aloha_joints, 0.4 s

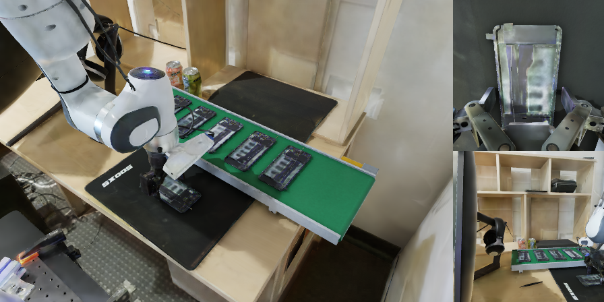R joints -6 22 4 -144 -3 166 -90, 457 -11 11, 1 0 -100, 100 -1 1, 88. Camera 102 -468 646, 60 44 -67, 59 -81 -1
[-0.103, 0.383, 0.064, -2.510, -0.048, 2.896, -1.578, 1.00]

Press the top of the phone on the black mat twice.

[-0.109, 0.338, 0.072, -2.513, -0.040, 2.851, -1.583, 1.00]
